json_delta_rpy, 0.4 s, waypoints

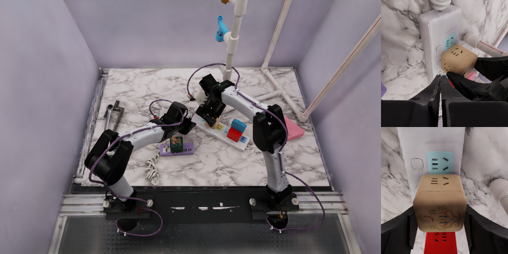R 378 -69 73, 14 20 -97, 85 -53 1, 58. L 338 32 96, 59 -35 -72, 63 -36 69, 0. Camera -168 44 968, 49 0 -87, -1 -100 0

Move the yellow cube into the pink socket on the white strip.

{"right": {"grip": 0.90}, "left": {"position": {"x": 0.5, "y": 0.1, "z": -0.5}, "rotation": {"roll": 0.3, "pitch": -0.2, "yaw": 0.1}}}
